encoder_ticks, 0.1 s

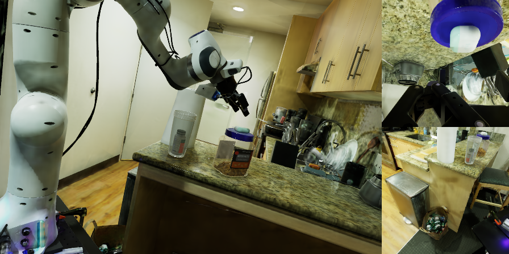R joints -18 -6 8 -125 -32 166 39, 668 -110 253, 71 -27 -65, 37 93 2, 66. Camera -200 -668 344, 72 67 -19, 69 -69 22
1839,1984,2138,621,1687,3935,2490,66

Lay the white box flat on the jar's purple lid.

1857,1918,2132,581,1733,3895,2446,66
